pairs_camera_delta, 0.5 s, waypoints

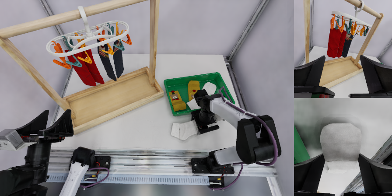R 275 158 871, 19 54 82, 22 79 -57, 78. L -297 49 511, 2 -98 21, 94 -5 -32, 87. Camera 864, -1 -52 -86

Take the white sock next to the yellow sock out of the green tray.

R: position x=+8 y=+9 z=+10 rotation rx=-0.8 ry=-2.5 rz=+1.0 grip=-6 | L: position x=+0 y=+0 z=+0 rotation rx=+0.1 ry=+0.0 rz=+0.0
